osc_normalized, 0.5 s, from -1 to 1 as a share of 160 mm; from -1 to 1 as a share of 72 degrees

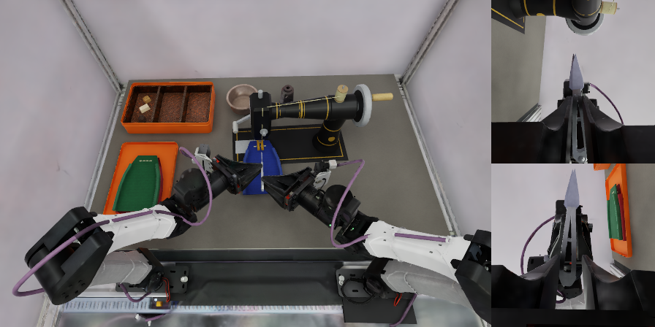R 215 -15 197, 68 72 -10, -13 -1 -99, 25. L 260 15 192, 70 -71 -10, 13 -1 99, 11. Camera -100 10 858, 49 4 -87, 2 -100 -4

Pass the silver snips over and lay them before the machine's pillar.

[0.000, 0.000, 0.000, -0.001, -0.003, 0.000, 0.86, -0.003, 0.002, -0.001, 0.000, 0.000, 0.000, 1.00]
